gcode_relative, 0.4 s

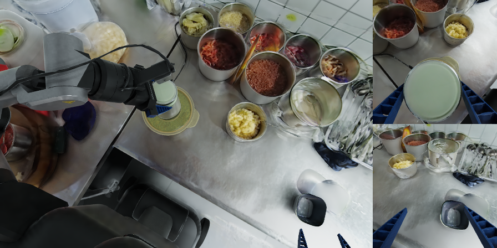R 248 -413 216, 76 30 -57, 38 -92 2, 101. L 383 172 272, 44 -41 -80, -68 -73 0, 86. Camera 223 4 839, 20 11 -97, 49 -87 0

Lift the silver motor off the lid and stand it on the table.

T2 G91 G1 X1.2 Y1.2 Z0.6 A0.0 B-0.1 C0.1 S44.9
